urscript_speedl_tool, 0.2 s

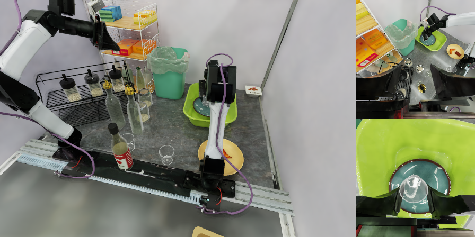R 177 627 857, 2 83 56, 100 -1 -1, 63. L -263 270 750, 82 33 47, 50 -1 -87, 83. Camera 682, 0 68 73, 100 0 0

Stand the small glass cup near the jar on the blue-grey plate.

speedl(in_tool([0.004, 0.002, -0.001, 0.00, 0.00, 0.00]), a=5) # right
rq_move(133) # right
speedl(in_tool([0.000, 0.000, 0.000, 0.00, 0.00, 0.00]), a=5) # left
rq_move(0) # left
